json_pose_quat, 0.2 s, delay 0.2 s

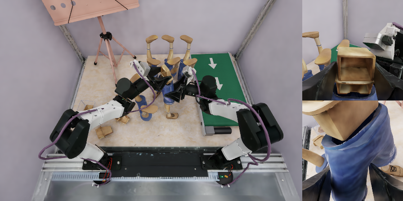R 316 -43 200, 27 96 1, 92 -25 -29, 59. L 337 -23 319, 49 -81 31, -86 -51 3, 57. Camera -117 19 860, 50 3 -87, 0 -100 -4
{"right": {"position": [0.316, -0.043, 0.200], "rotation": [0.509, -0.616, -0.338, -0.497], "gripper": 0.059}, "left": {"position": [0.337, -0.023, 0.319], "rotation": [0.407, 0.514, -0.279, 0.701], "gripper": 0.057}}

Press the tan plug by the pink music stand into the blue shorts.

{"right": {"gripper": 0.018}, "left": {"position": [0.338, -0.024, 0.299], "rotation": [0.426, 0.509, -0.272, 0.696], "gripper": 0.016}}
